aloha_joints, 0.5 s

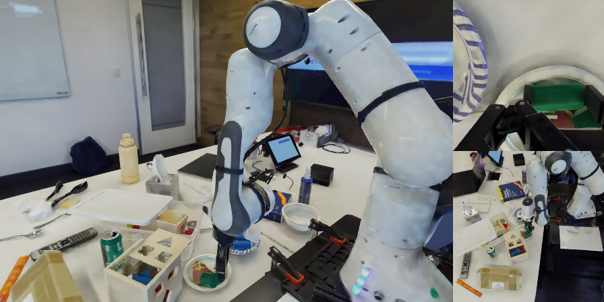R joints 13 43 5 -145 9 188 -34, 371 118 33, -3 3 -100, -64 77 4, 60. Camera -100 555 651, 69 -64 -34, -67 -74 3
[0.219, 0.753, 0.084, -2.536, 0.162, 3.282, -0.586, 0.69]

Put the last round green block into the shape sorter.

[0.225, 0.701, 0.081, -2.567, 0.167, 3.262, -0.586, 0.23]
